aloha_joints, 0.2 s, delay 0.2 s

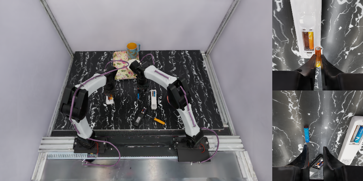R joints 40 130 111 -63 6 39, 342 -12 63, 18 1 -98, 1 -100 0, 25. L joints -21 102 68 -45 -8 -27, 313 197 60, 24 5 -97, 12 -99 -2, 9. Camera -176 14 958, 50 1 -86, 0 -100 -1
[-0.363, 1.772, 1.195, -0.790, -0.133, -0.465, 0.09, 0.694, 2.269, 1.936, -1.098, 0.104, 0.674, 0.25]

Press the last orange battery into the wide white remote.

[-0.303, 1.717, 1.159, -0.747, -0.115, -0.394, 0.00, 0.737, 2.294, 1.983, -1.108, 0.128, 0.725, 0.26]
